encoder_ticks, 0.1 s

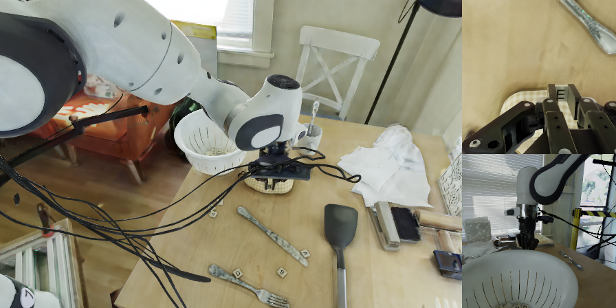R joints 1 35 0 -103 1 139 -54, 659 21 87, 2 3 -100, -82 57 0, 17. Camera 328 -348 688, 35 63 -70, 87 -50 -2
2059,2450,2053,876,2055,3632,1439,17

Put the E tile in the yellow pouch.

2072,2512,2068,978,2015,3577,1380,0
